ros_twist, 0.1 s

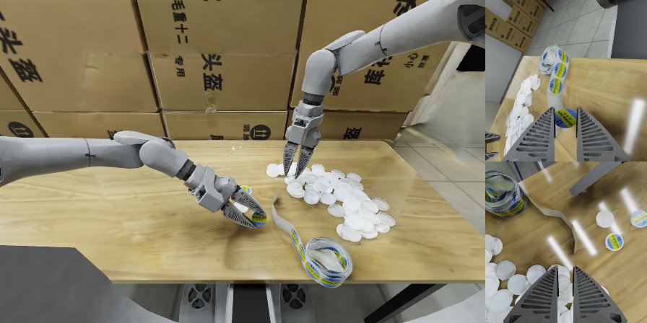R 270 -149 119, -13 10 -99, 50 87 2, 27. L 122 -23 68, -14 -77 -63, -39 62 -68, 39. Base. Camera -235 23 564, 79 0 -62, 0 -100 1

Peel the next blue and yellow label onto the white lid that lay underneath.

right_twist: {linear: {x: 0.000, y: 0.000, z: 0.000}, angular: {x: 0.00, y: 0.00, z: 0.00}}
right_gripper: {position: 0.028}
left_twist: {linear: {x: 0.031, y: 0.030, z: 0.003}, angular: {x: -0.22, y: 0.50, z: 0.53}}
left_gripper: {position: 0.036}
cmd_vel: {linear: {x: 0.000, y: 0.000}, angular: {z: 0.00}}
